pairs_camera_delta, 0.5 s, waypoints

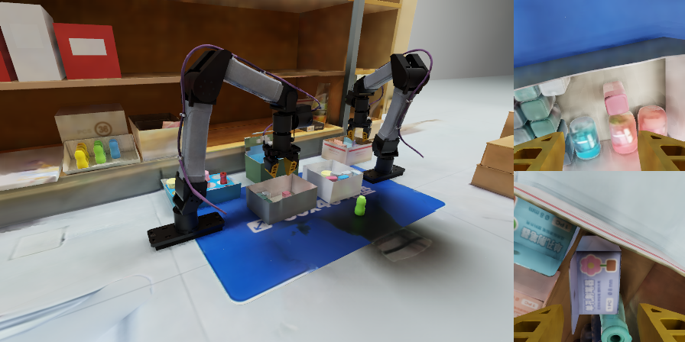R 477 -153 1249, 8 88 47, 84 19 -50, 42. L 76 6 856, 0 91 41, 93 -16 34, 42. Camera 449, 0 -92 -39

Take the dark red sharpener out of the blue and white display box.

R: position x=+0 y=-39 z=-33 rotation rx=+2.9 ry=-0.5 rz=-1.6 grip=+1 | L: position x=-153 y=-43 z=+43 rotation rx=+11.0 ry=+24.9 rz=+12.5 grip=-2
